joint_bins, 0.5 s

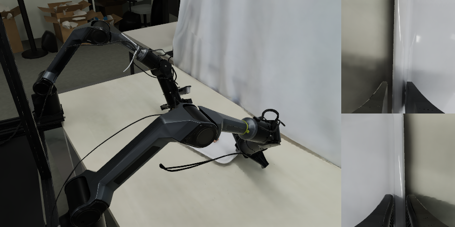R joints -2 148 -115 44 58 -38, 534 -191 19, 19 59 -79, 28 -80 -53, 9. L joints -16 133 -88 -43 38 -9, 443 55 19, 15 -49 -86, 31 -80 52, 9. Camera -21 -738 656, 39 74 -55, 89 -46 0

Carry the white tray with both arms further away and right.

128 132 126 129 127 125 0 128 132 129 123 125 134 0
